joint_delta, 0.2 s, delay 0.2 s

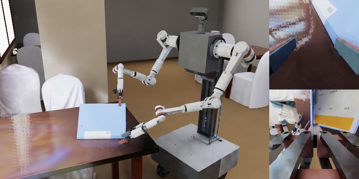R joints 133 -96 -78 -74 26 92 33, 706 -134 166, 42 57 -71, -39 -60 -70, 0. L joints -125 -92 129 -51 -50 31 37, 830 53 20, 53 -62 -57, -76 -65 0, 78. Torso joints 558. Base. Camera 1575 1203 864, -56 -75 -34, -80 60 0

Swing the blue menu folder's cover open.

R566486462550496494549500 L500500500500500501499500 B500500500
